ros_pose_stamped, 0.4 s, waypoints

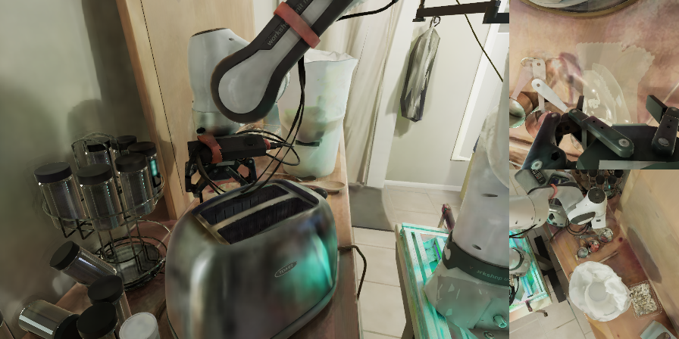R 506 5 57, 0 0 -100, 86 51 -1, 88. Camera 266 517 406, 28 -86 -43, -96 -29 -3
pose: {position: {x: 0.5056, y: 0.0049, z: 0.0568}, orientation: {x: -0.495, y: -0.869, z: 0.002, w: 0.001}}
gripper: {position: 0.0876}

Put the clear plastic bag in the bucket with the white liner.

pose: {position: {x: 0.5034, y: 0.0053, z: 0.0168}, orientation: {x: -0.494, y: -0.870, z: 0.001, w: 0.000}}
